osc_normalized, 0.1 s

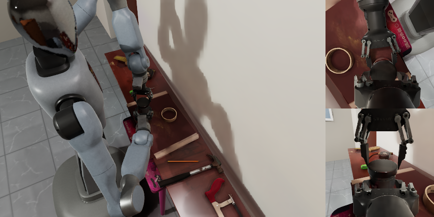R 323 104 46, 32 88 -34, 94 -34 0, 66. L 323 102 94, 1 0 -100, -87 49 -1, 71. Camera 82 -748 1201, 23 55 -80, 92 -40 0

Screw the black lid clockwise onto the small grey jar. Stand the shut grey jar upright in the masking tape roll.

[0.000, 0.000, 0.000, 0.000, 0.000, 0.000, 0.53, 0.000, 0.000, -0.007, 0.000, 0.000, -0.166, 0.42]
